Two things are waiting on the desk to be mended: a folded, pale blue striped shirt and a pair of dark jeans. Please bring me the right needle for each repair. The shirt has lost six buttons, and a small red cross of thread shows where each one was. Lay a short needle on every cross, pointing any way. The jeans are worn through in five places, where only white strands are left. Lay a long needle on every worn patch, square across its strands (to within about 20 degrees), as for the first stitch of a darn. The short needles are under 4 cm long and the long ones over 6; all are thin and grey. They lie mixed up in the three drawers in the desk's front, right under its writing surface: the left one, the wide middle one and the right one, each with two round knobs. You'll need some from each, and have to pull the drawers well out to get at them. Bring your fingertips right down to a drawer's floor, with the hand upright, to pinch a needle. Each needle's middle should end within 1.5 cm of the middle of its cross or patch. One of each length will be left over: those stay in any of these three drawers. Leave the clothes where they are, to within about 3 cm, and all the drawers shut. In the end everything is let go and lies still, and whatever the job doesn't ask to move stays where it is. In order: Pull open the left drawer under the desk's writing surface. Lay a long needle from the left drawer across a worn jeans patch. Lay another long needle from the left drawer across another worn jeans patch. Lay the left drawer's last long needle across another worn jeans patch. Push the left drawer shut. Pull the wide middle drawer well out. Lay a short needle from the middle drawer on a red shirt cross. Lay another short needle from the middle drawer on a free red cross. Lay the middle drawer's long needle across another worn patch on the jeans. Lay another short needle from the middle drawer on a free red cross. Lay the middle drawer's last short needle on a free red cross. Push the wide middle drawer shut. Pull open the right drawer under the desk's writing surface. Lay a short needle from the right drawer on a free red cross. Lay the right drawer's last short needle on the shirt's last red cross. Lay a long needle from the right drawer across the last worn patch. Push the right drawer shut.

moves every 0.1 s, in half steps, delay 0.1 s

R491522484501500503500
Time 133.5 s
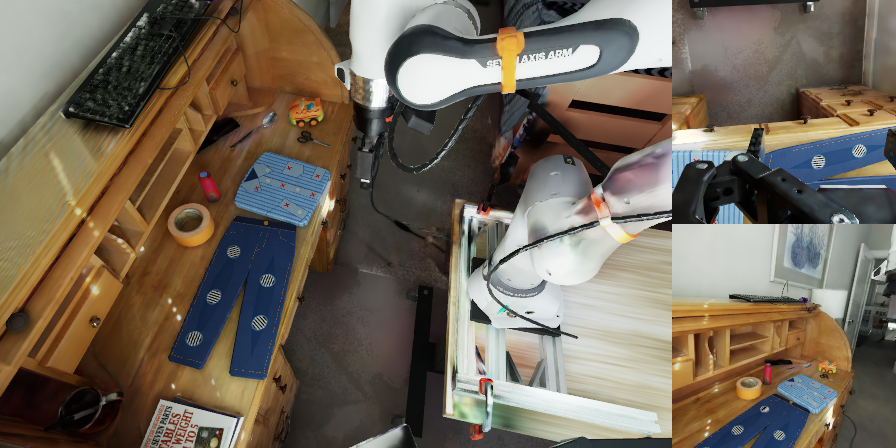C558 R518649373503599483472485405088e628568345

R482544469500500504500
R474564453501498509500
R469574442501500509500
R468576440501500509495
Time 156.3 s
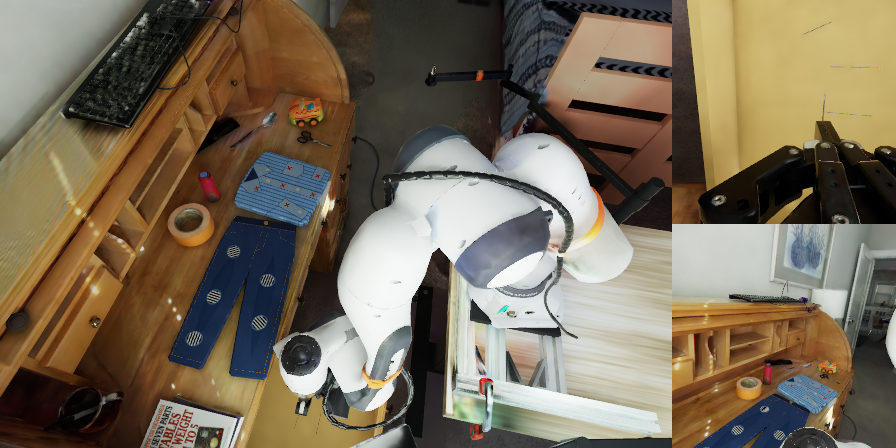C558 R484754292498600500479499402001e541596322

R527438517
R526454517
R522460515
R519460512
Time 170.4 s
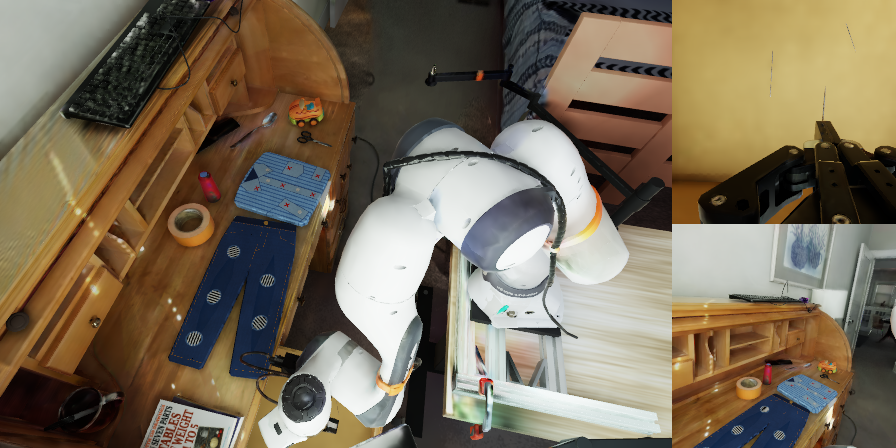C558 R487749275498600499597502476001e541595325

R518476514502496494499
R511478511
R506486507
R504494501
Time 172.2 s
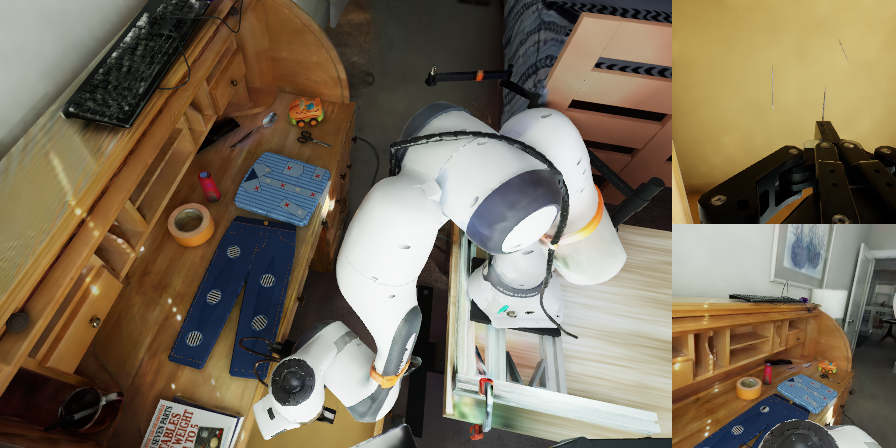C558 R483744281501600499594499467001e542591330

R461452543502534501499
R455448547502538501499
R452446550503542499499
R462456541503534499499
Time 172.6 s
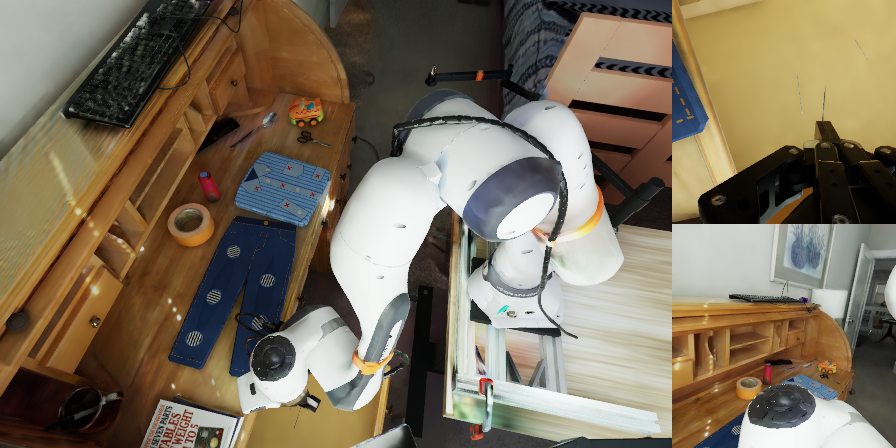C558 R476738287501600498587498451001e542590333

R452460545503536499500
R442464548503542499499
R431468550503548499499
R421472552503550499499
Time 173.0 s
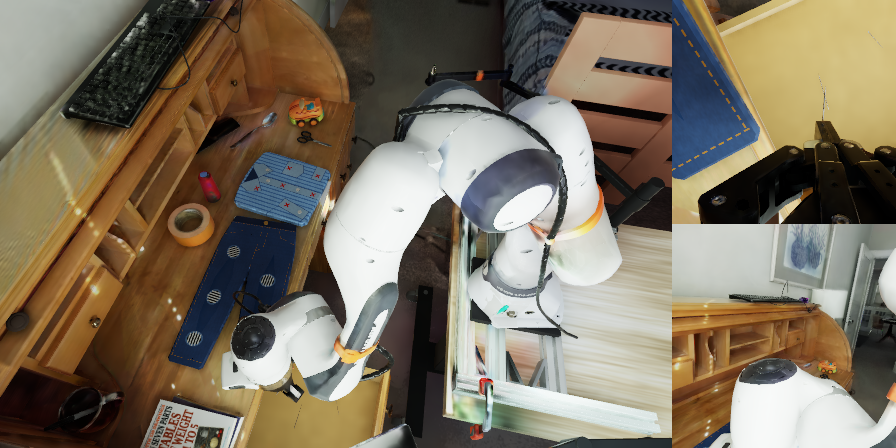C558 R469734292501600497578498438001e543589335

R416482548503550499499
R412492542503548499500
R409502539503548499499
R406508536503548499499
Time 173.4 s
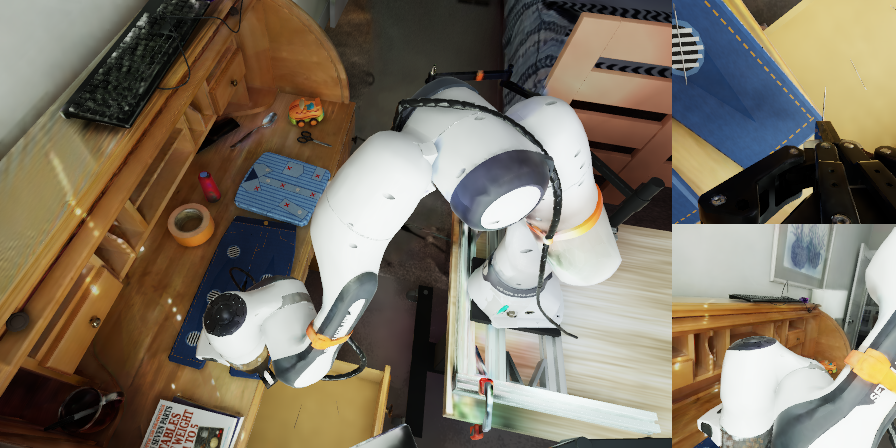C558 R456730301500600498560498420001e540591337

R403510537503548499499
R403508537503550499499
R402508536503550499499
R402506536503550499499
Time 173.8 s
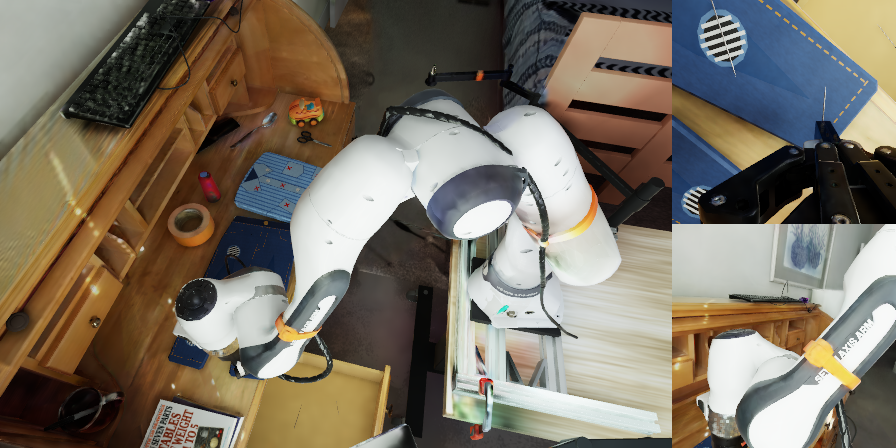C558 R444731307500600498540498408001e536597337

R400506535503548499499
R400506535503548499499
R397508536504548500499
R397508536504548500499
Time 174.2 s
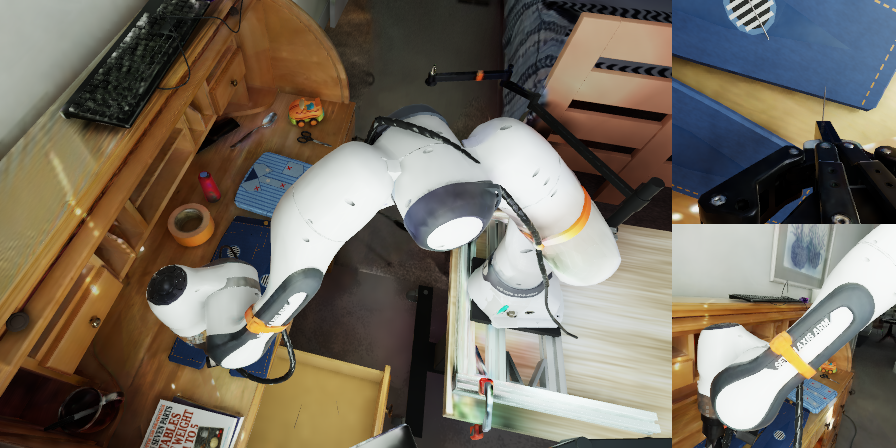C558 R432730312500600498521498402001e531603337

R421508525504536500499
R426510522504534500499
R434510519504532500499
R436508520504532500499
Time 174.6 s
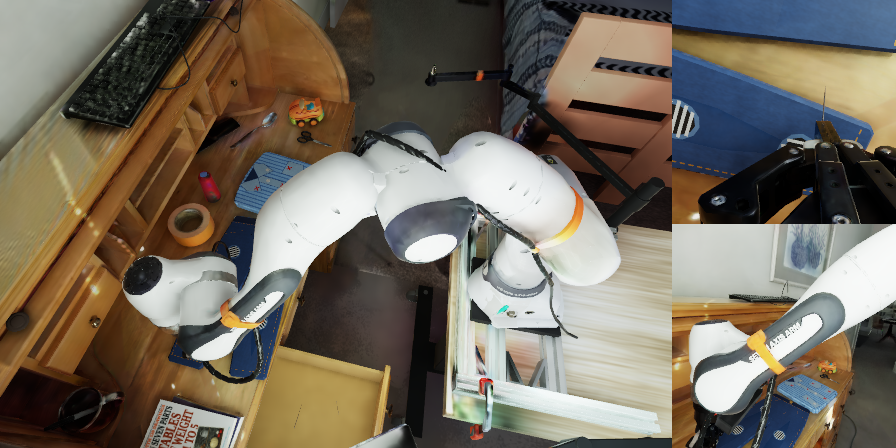C558 R421731316500600498502498400001e527613337

R447506515504524500499
R459514512504518500499
R467520508504514501499
R474524507504512501499
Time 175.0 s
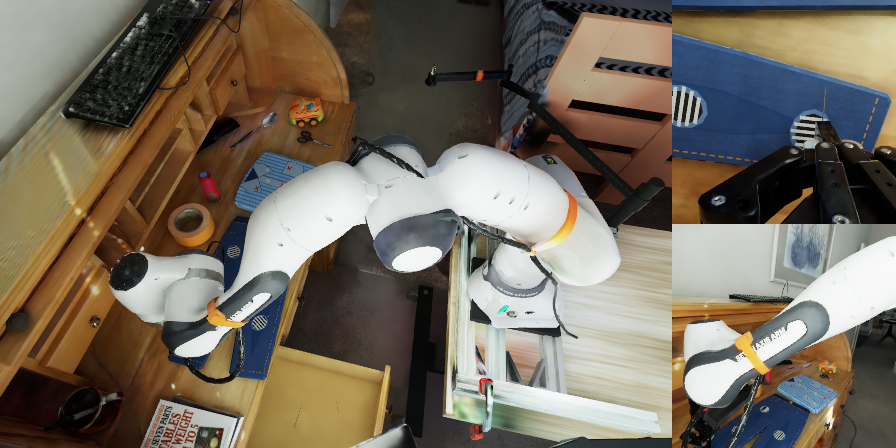C558 R416732318501600499493499400001e524619337

R477524508504510501499
R480522507504510500500
R480518507504510500500
R480518507504510501499
